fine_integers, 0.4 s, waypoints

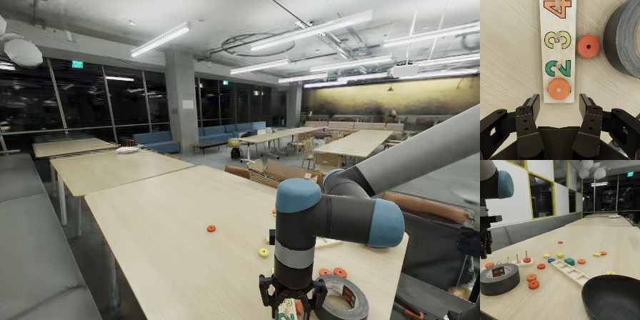R 447 207 77, -1 -1 -100, -94 -33 1, 50. Camera 401 542 511, 42 -87 -26, -90 -43 -1
44687,20708,7710,25552,-18146,-13,4979

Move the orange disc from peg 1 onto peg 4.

44829,20516,4082,25558,-18171,11,5000
